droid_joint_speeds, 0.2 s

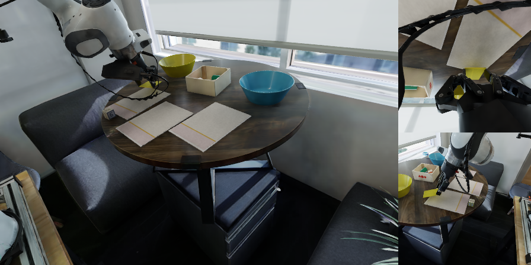R joints 23 13 -7 -129 45 164 -56, 607 158 51, 36 28 -89, -52 85 6, 59. Camera 232 -584 382, 51 62 -60, 71 -69 -11

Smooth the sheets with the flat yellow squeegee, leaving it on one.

[-0.40, -0.04, 0.36, -0.06, 1.48, -0.16, -1.96, 0.79]
